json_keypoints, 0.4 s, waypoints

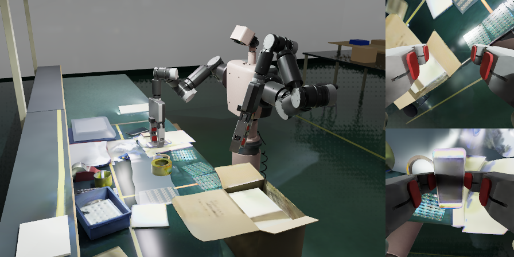R 446 -262 68, 3 0 -100, 13 -99 0, 62. L 299 457 314, 28 0 -96, -65 -74 -19, 105. Camera 908 1615 865, -32 -88 -34, -94 34 0
{"right": {"points": [442.4, -262.5, 187.9, 441.0, -221.7, 67.9, 451.6, -302.6, 68.0]}, "left": {"points": [265.0, 456.2, 429.5, 258.2, 410.5, 302.2, 339.3, 503.0, 326.4]}}

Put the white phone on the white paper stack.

{"right": {"points": [429.2, -354.9, 186.7, 431.8, -314.4, 66.8, 434.3, -395.3, 66.8]}, "left": {"points": [265.0, 456.3, 429.2, 258.0, 410.5, 301.8, 339.5, 503.5, 326.3]}}
